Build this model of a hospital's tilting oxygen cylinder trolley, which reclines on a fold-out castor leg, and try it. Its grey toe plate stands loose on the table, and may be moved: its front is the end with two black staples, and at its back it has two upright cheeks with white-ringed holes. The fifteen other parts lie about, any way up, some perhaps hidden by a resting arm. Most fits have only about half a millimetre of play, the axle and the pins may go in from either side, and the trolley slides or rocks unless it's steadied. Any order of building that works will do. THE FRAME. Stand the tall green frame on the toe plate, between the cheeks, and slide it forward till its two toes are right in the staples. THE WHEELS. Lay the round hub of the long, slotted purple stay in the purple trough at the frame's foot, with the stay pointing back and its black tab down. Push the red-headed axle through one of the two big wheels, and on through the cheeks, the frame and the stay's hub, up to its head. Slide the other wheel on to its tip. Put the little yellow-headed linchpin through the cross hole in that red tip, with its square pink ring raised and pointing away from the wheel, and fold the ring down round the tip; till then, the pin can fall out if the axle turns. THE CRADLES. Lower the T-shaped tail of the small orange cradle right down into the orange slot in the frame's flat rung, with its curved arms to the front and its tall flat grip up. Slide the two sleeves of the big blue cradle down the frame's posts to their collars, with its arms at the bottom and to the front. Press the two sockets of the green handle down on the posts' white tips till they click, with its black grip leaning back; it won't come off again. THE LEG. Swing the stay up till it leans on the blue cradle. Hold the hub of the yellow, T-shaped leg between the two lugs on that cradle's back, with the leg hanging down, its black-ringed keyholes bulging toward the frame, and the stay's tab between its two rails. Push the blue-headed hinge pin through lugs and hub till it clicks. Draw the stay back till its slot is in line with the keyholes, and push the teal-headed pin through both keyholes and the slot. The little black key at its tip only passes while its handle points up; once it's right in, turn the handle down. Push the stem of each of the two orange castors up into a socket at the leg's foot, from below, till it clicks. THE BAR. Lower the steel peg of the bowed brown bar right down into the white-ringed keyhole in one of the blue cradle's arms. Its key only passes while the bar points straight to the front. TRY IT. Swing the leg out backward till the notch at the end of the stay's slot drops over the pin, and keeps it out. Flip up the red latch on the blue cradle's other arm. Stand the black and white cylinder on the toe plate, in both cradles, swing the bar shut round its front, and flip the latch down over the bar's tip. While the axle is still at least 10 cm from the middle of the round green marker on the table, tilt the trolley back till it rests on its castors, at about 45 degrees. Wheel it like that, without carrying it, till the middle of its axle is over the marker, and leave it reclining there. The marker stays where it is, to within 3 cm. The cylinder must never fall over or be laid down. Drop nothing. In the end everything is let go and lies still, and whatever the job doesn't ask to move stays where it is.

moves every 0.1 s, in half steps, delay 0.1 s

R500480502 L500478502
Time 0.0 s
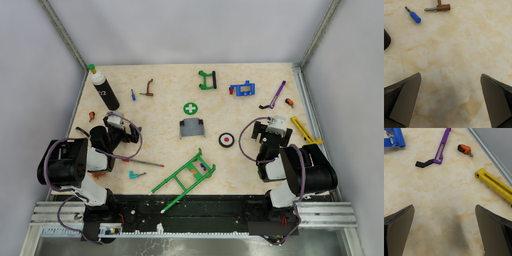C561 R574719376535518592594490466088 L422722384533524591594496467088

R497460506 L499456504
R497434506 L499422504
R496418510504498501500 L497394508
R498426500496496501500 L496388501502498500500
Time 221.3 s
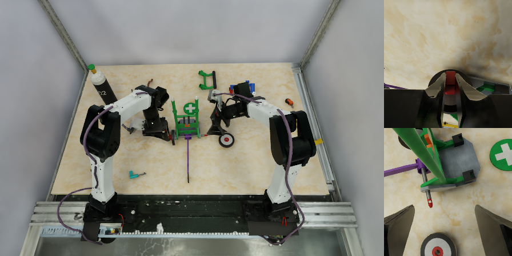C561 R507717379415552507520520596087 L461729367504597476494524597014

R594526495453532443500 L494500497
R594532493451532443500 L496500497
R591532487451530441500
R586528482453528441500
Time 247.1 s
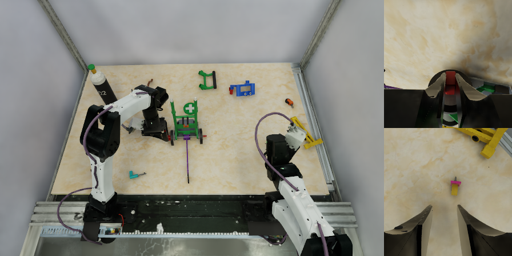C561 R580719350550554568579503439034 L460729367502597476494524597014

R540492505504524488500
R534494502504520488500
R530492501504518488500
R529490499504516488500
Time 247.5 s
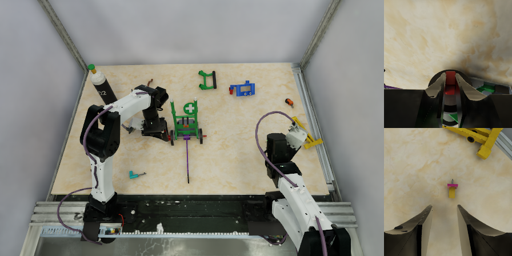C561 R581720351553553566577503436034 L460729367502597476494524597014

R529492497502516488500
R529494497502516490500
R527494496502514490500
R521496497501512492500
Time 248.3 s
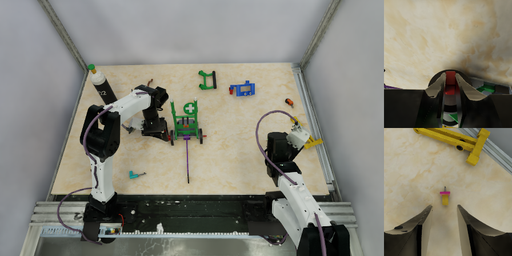C561 R585718351561549562571500430034 L460729367502597476494524597014

R498504500
R496504499
R498504500
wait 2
R501520504
R503536509500496498500
R506550513
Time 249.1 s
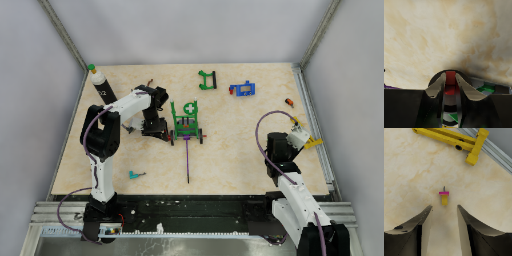C561 R586720351561549562571500430034 L460729367502597476494524597014

R505546517502494498500
R502526525508492499500
R499510530512490500500
R499502532512490500500
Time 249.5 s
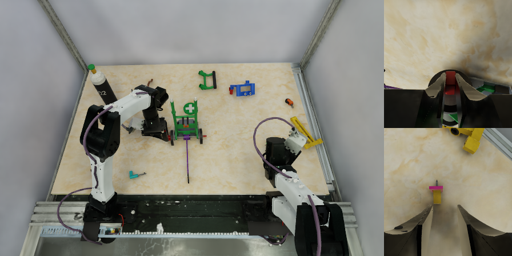C561 R587730349562551559570496429034 L460729367502597476494524597014

R499504528510492500500
R498506524506492499500
R498506522506492499500
R499506520506494501500
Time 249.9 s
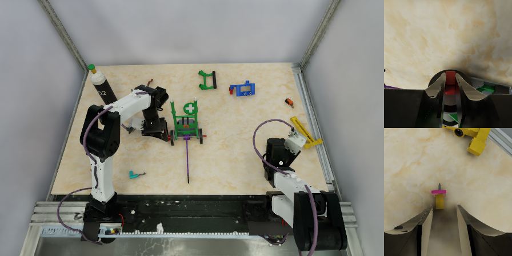C561 R588732351562550561571497430034 L460729367502597476494524597014

R499506518506494501500
R497502518506494501500
R496500513504494501500
R494500509500492500500
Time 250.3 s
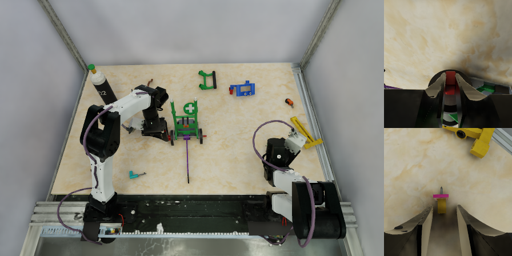C561 R588733353562548562571500430034 L460729367502597476494524597014

R495500505500492500500
R495500505500494500500
R495500505500494500500
R495500505
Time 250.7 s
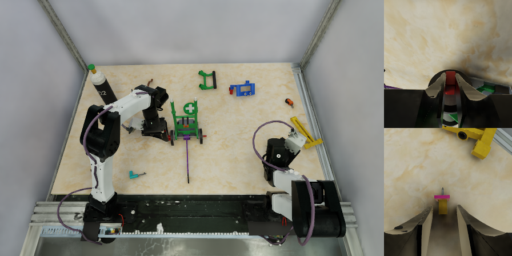C561 R588733353561548563572500430034 L460729367502597476494524597014

R497500504
hold
hold
hold
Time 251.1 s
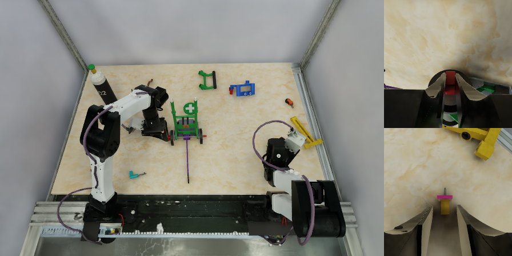C561 R588733354560548564573500432034 L460729367502597476494524597014

hold
R500500500500500500466
R500500500500500500466
R500500500500500500479
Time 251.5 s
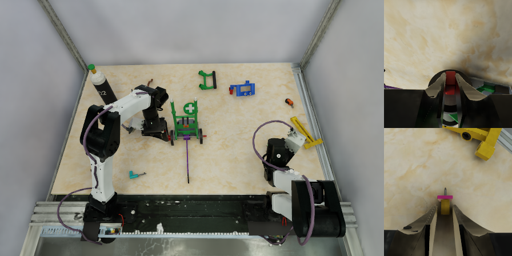C561 R588733354560548564573500432016 L460729367502597476494524597014

R500500498500502500490
R500500498500502500490
R500500498500500500490
R500486498
R500474498
R498460500
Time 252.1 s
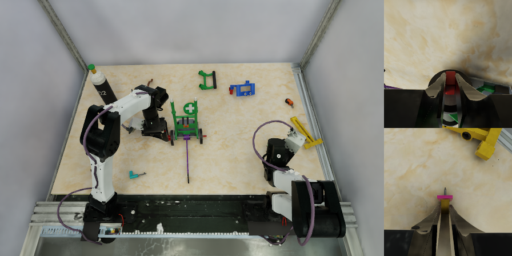C561 R588732354560548564573500432010 L460729367502597476494524597014

R497452504
R499450506
R500452500
R501470496
